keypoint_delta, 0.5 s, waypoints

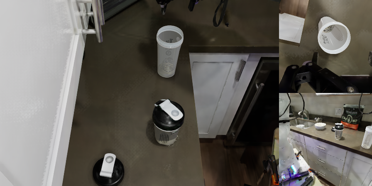R 114 618 774, -13 99 4, -95 -11 -28, 88. Camera 906, 0 80 60, 100 0 0

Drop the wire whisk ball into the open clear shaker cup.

R502498507509500497500502495
